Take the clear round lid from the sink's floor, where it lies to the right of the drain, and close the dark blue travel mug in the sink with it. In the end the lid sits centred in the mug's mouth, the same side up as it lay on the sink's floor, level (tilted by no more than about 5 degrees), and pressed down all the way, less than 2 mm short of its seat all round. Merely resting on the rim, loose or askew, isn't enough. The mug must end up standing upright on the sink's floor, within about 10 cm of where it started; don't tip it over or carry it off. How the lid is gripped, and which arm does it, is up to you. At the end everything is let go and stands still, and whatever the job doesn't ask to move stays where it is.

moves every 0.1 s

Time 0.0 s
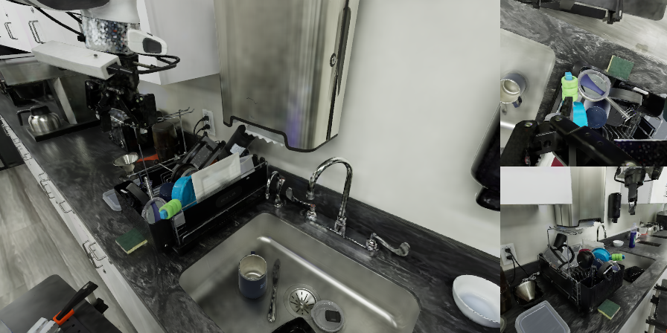C531 R433558370483599500408484536087e382485268

R511507498500503500460
R521515495500506499460
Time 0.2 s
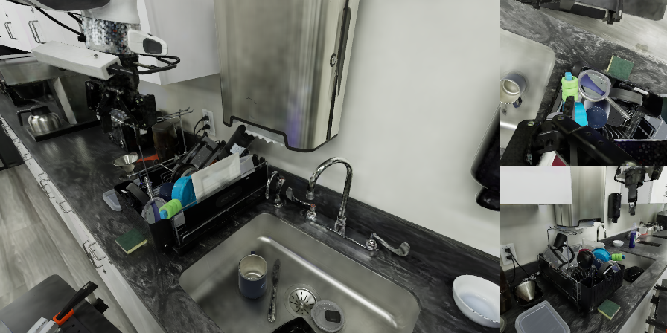C531 R434558370483599500408484537079e382485269

R536525492501510499460
R547532489501514498465
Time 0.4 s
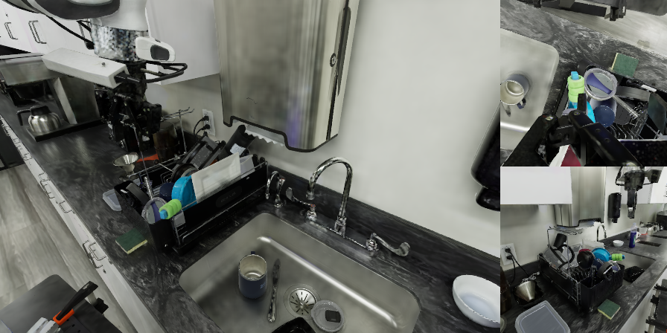C531 R438561370483599502410484541058e382484269

R558539486501519497476
R564543484500522496486
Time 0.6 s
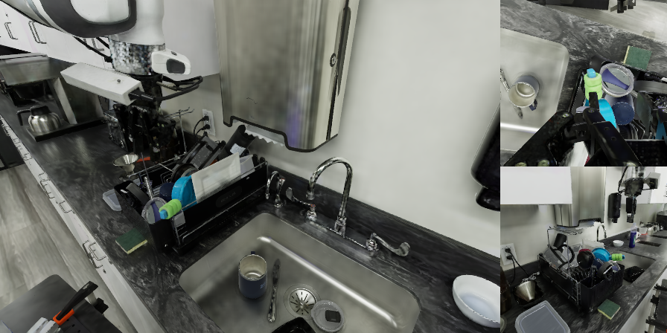C531 R446567368484599504414484548041e383484271

R568547484500526495500
R570550484499529495500
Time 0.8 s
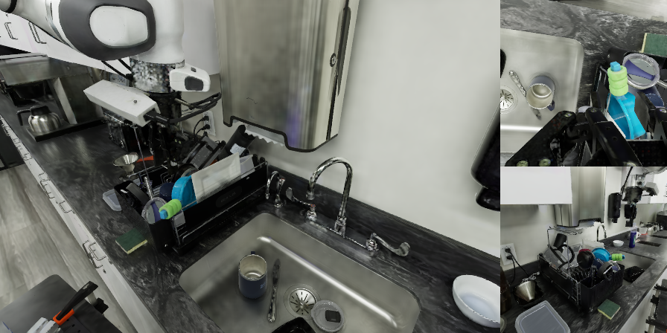C531 R456574365487599507420485559039e385483275

R572552484499532495500
R573553484498534495500
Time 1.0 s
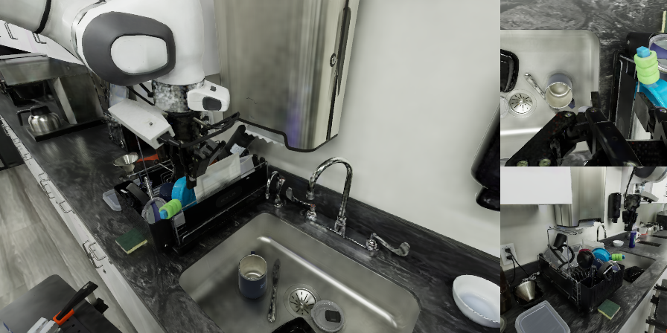C531 R466581363490599509430487571039e388482279

R573554484498535494500
R573555484497535494500
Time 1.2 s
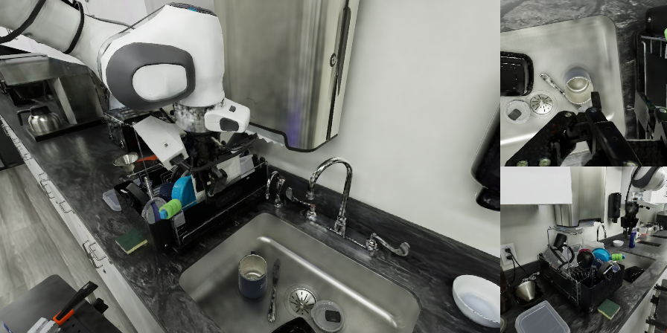C531 R477589361494599510444488582039e392481285

R573556485497535495500
R573557485496535495500
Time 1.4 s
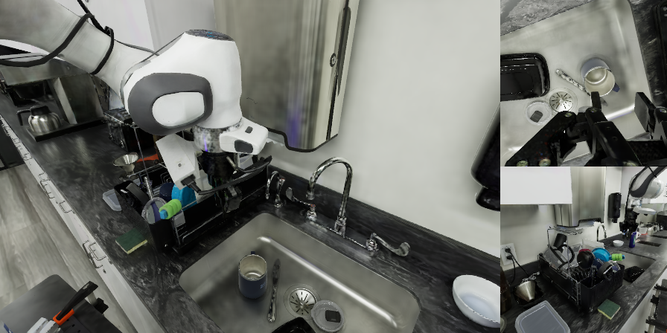C531 R484595359498599510454490588039e396481289

R574556487496534496500
R575556489497534496500
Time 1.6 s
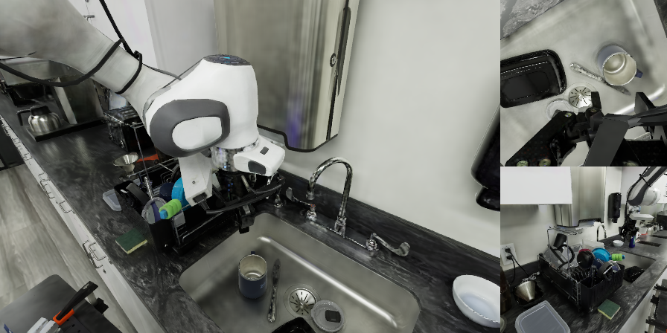C531 R496606355503600508473493596039e405482298

R575558491497532497500
R575560493497531497500
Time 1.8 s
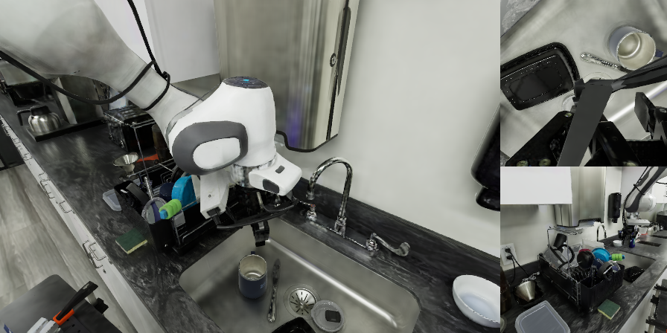C531 R505614353506600506489494599039e413484305

R574562494497528497500
R574564495497526498500
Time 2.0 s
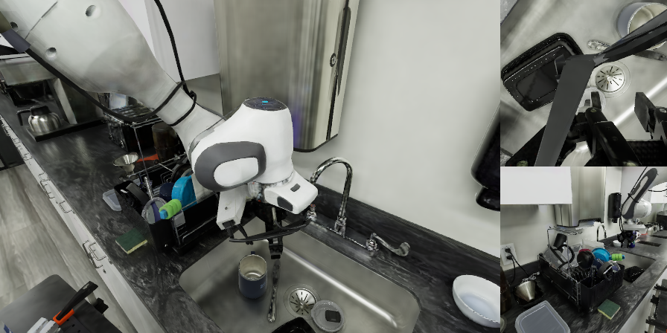C531 R515622352508600504502496600039e421489313

R572565496498520498500
R571566496499514499500
